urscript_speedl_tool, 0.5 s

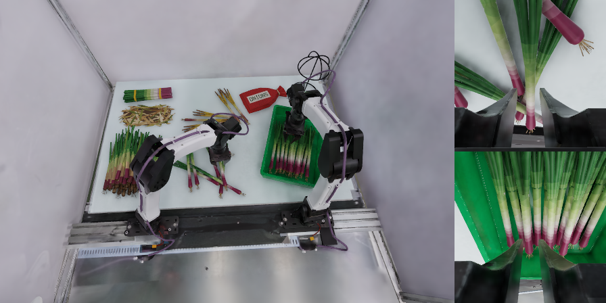R 255 860 497, 3 99 11, 97 0 -25, 20. L -38 905 411, -4 99 17, 98 1 21, 28. Camera 963, -1 89 45, 100 1 0

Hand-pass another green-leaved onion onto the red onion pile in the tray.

speedl(in_tool([0.000, 0.000, 0.000, 0.00, 0.00, 0.00]), a=5) # right
rq_move(198) # right
speedl(in_tool([-0.002, 0.001, 0.011, 0.00, 0.00, 0.00]), a=5) # left
rq_move(173) # left
